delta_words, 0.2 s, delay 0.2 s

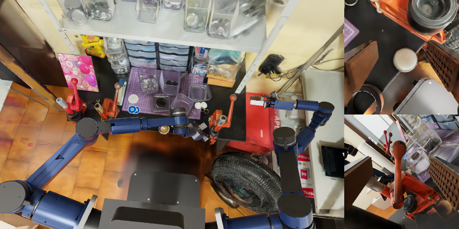R 398 986 476, -97 16 18, 24 72 66, 64. L 183 1161 373, 41 87 29, 57 0 -82, 55. Camera 1217, 1 93 37, 100 -2 0

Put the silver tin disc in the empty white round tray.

R right 0 open 2 L right 1 down 19 near 4 tipaway 0 open 3
